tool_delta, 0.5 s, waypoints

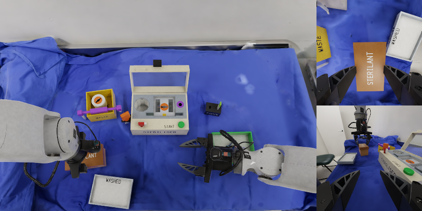R 78 751 130, -95 28 15, 16 0 99, 52. L -240 758 126, 0 100 0, 15 0 -99, 68. Camera 825, 0 93 37, 100 0 0

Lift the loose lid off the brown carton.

R500500500500500500499 L500498482500500500459
